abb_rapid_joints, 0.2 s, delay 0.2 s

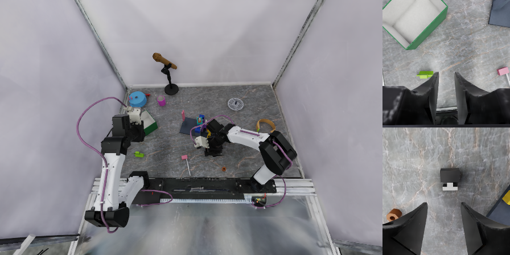R joints 43 92 53 -38 -21 -52, 189 -76 49, -9 42 -90, 99 14 -4, 52. L joints 0 46 58 -56 4 4, 216 294 236, 71 -7 -70, -10 -99 -1, 22. Camera -173 0 971, 50 5 -87, 1 -100 -5
T_ROB_R: MoveAbsJ [42.5,91.8,53.3,-37.9,-21.5,-51.7], vmax, fine, tool0;
T_ROB_R: g_MoveTo 51.5;
T_ROB_L: MoveAbsJ [-0.1,46.3,58.0,-56.4,3.6,4.2], vmax, fine, tool0;
T_ROB_L: g_MoveTo 22.0;

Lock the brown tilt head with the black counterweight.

T_ROB_R: MoveAbsJ [42.6,91.1,53.0,-34.1,-23.9,-52.7], vmax, fine, tool0;
T_ROB_R: g_MoveTo 51.8;
T_ROB_L: g_MoveTo 22.2;
